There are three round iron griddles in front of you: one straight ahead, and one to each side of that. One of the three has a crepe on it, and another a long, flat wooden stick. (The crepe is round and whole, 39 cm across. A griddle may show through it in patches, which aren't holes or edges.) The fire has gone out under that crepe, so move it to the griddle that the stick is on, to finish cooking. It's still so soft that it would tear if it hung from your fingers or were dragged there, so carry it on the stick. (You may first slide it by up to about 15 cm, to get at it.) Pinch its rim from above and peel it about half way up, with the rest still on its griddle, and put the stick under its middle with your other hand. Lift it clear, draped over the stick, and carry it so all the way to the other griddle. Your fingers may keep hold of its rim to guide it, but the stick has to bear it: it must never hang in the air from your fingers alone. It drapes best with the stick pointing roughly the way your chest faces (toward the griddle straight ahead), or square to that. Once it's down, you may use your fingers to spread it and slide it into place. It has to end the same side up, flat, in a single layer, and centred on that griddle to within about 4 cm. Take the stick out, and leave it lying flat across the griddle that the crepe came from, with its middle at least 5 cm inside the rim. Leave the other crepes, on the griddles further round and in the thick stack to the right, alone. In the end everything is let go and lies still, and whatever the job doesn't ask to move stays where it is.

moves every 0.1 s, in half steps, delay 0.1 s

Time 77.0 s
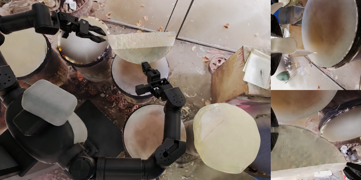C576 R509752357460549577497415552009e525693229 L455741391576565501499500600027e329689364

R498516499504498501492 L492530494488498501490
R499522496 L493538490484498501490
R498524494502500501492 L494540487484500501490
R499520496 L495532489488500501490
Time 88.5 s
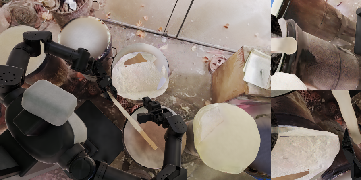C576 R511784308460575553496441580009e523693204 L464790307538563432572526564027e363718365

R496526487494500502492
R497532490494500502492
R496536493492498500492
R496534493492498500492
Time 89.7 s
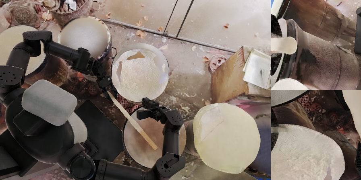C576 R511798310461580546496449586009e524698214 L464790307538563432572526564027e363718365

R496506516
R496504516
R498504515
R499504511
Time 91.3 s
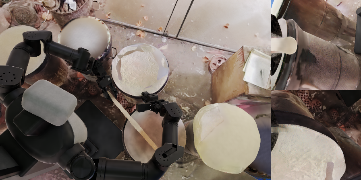C576 R511799319461580545495449586009e524700223 L464790307538563432572526564027e363718365

R498502507
R497502503
R496502499
R497502497
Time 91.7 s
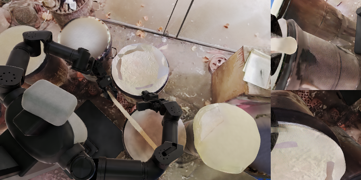C576 R511799321461580545496449586009e524701224 L464790307538563432572526564027e363718365

R497502497
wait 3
R498500499498498501529
R498500501500498500529
R502500501500500500525
R502500499500500500510
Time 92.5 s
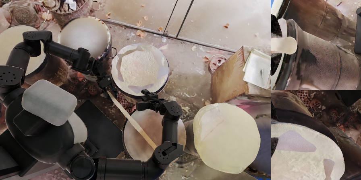C576 R510799320460580545495449586031e524701224 L464790307538563432572526564027e363718365

hold
hold
hold
hold
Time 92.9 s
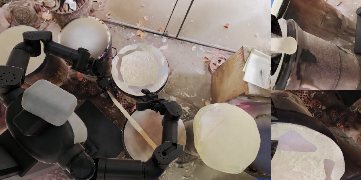C576 R510799320460580545495449586037e524701224 L464790307538563432572526564027e363718365

R500488500
R500478500
R503468503
R504464505
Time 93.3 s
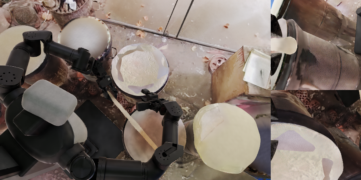C576 R510797320459580544495450586037e524700223 L464790307538563432572526564027e363718365

R504464505
R503464503
R503466503
R503476503
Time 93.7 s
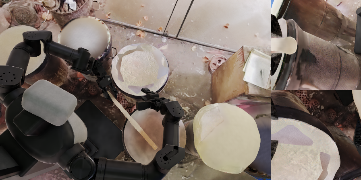C576 R510791320459580544495450586037e524697221 L464790307538563432572526564027e363718365

R505476503
R506472498 L502502499
R508466500499502498500 L503502497
R506466498 L503502497
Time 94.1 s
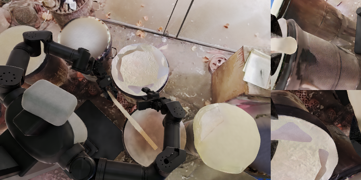C576 R510787319460580544495450586037e525695219 L464790307538563432572526564027e363718365

R504464499 L503502497501500498490
R506466498500500500500 L504502499
R508466498 L503502497
R507468496498500499500 L511504488503500497490
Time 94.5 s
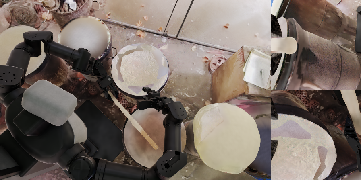C576 R511781318460581543495451587037e525692216 L465790307538563432573525564027e364718365

R507470494 L520506484506498492490
R509470495498500501500 L521504479506500492490
R510470491 L521504477504500493490
R512470492498502499500 L523504479504500493490
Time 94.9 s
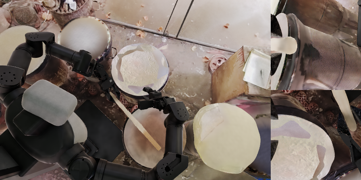C576 R512776317460582541495453588037e525690215 L470790305542564436573519566027e365720364

R510470491 L521506477504500493490
R509472493498500499500 L521504477506500492490
R510480491498500499506 L521504477504500493490
R510484493498500499506 L521502477502500493490
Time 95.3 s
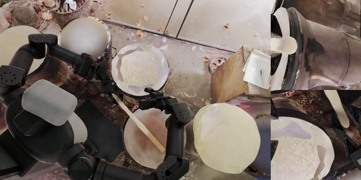C576 R514771314460583539495455589037e525688212 L475791302546564439573512567027e368721363

R509486489498500501505 L521504479502500493490
R510484491498500501500 L522504481504500493490
R514486490 L524504481505498495490
R512486490498500499500 L523504479505498495490
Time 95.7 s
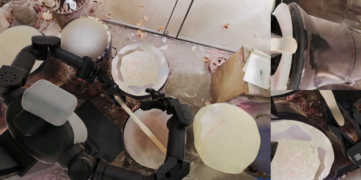C576 R515769312460584538495457590042e525687211 L480791299550563441573506568027e371723362

R511486488 L523504479502500493490
R507488496 L512504484
R509494493498500501500 L511508488
R509496489496500499500 L519512486502498499490
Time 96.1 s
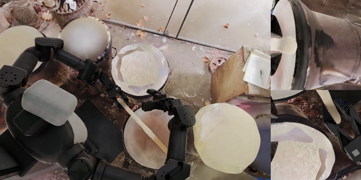C576 R517768310460584536495459591042e525686210 L484791296552562442573502568027e374725361

R513496488 L522512483
R511496487496502499500 L519512480499500498490
R510498485 L520514484
R511498488496500499500 L518514484
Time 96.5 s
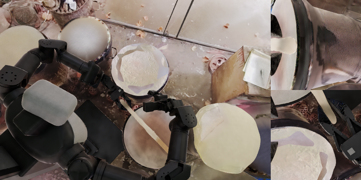C576 R519767307461586534495461592042e525686210 L489793294554562443572501569027e378727359

R511500488 L517510485501498498490
R507498494 L512506490
R504498493498500501505 L502512491
R506498492496500501505 L501518496
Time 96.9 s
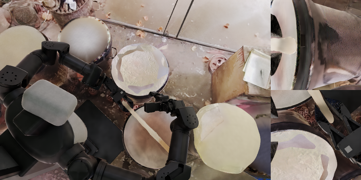C576 R520767305461586532494463593043e525686209 L492794292555562443572500570027e381728357

R508498491 L499522496
R507500494 L499520496
R505500495 L496516495
R507500494498502499500 L496514495
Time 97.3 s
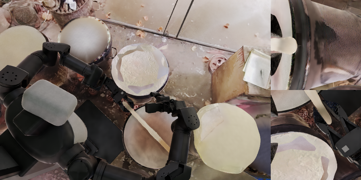C576 R521767304460586531494464593047e525686209 L492797292555562444572500570027e381729356

R506500492 L498514494
R505498495 L499514496
R503498495 L499514496
R503498495498500501500 L497514497
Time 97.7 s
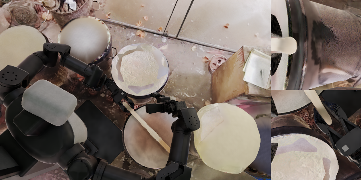C576 R522767303461587530495465594047e525686209 L492799292555562444572500570027e381730355

R503498495 L496510495
R505500495 L496508495
R504500493498500499500 L499506496
R508500491 L497506497
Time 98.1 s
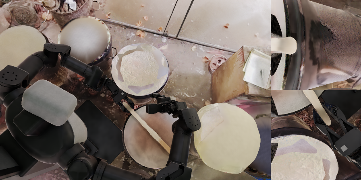C576 R522767302461587529495466594047e525686208 L492800292555562444572500570027e382731355

R508498491498500499500 L496506495
R507498490 L496506495
R506498492498500501500 L497506497
R505498496 L499506496
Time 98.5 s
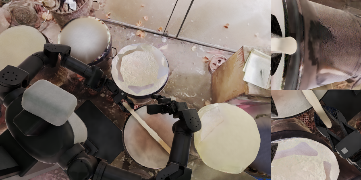C576 R523767300461588528494468594047e525686208 L492801291555562444572500570027e382731355

L499504496
L496504495
L497504497
L497504497
hold
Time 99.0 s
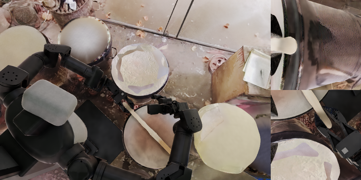C576 R524767300461588527495468595047e525686208 L492801291555562444572500570027e382731355

hold
L500500500498500501527
L500500500500500500527
L500500500500500500524
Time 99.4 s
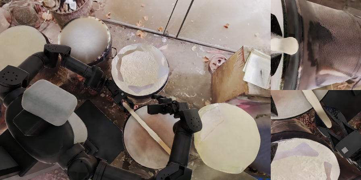C576 R524767300461588527495468595047e525685208 L492802291555561443572500569036e382731355

L500500500500500500511
hold
hold
hold
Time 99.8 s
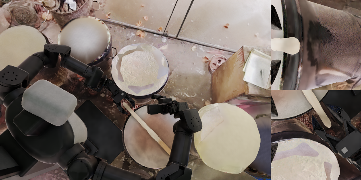C576 R524767300461588527495468595047e525685208 L492802291555561443572500570053e382731355

hold
L500458500
L500416500
L508380506
L507374509
L506422507
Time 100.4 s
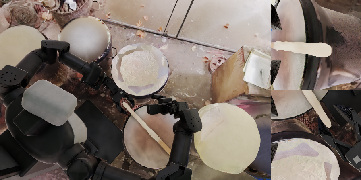C576 R524767300461588527495468595047e525685208 L491786290554562443572502569053e382726358

L507470509
L500502506
L500502506
L499502504
L499500504
L499500504
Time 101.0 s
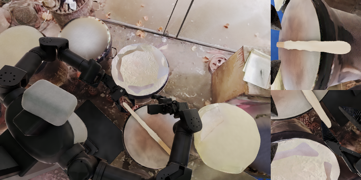C576 R524767300461588527495468595047e525685208 L492779290555561443572500569053e382723360

hold
hold
hold
hold
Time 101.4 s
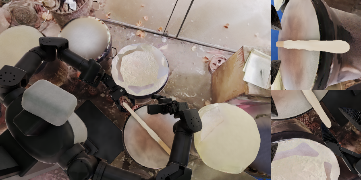C576 R524767300461588527495468595047e525685208 L492779291555561443572500569053e382723360

hold
hold
hold
hold
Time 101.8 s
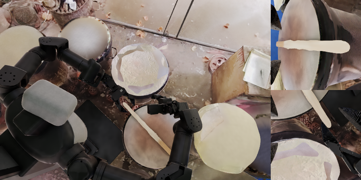C576 R524767300461588527495468595047e525685208 L492779291555561443572500569053e382723361

hold
hold
hold
hold
